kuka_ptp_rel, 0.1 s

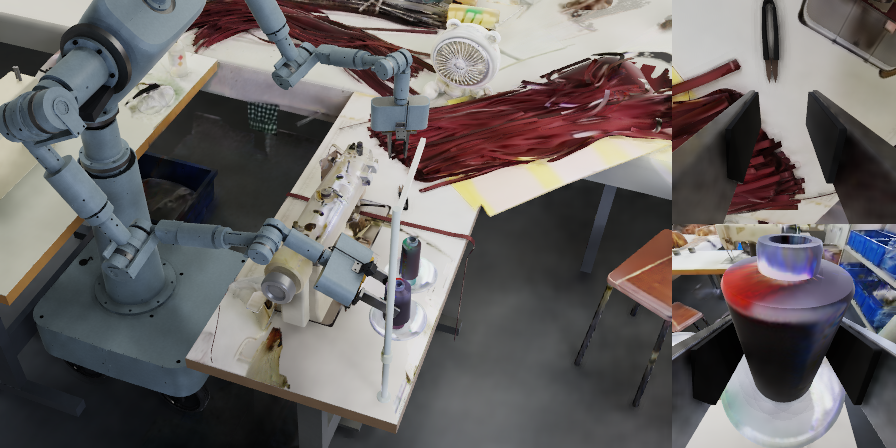R joints 158 -95 -86 -80 1 42 -8, 735 -259 251, 91 4 -42, 4 -100 -1, 59. L joints -154 -83 114 -91 -17 109 40, 534 375 130, 0 -1 -100, -91 -42 0, 36. Camera 1050 -1428 1620, -26 68 -69, 93 36 0

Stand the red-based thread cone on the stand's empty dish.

R: GRIP(57.8)
L: GRIP(35.6)
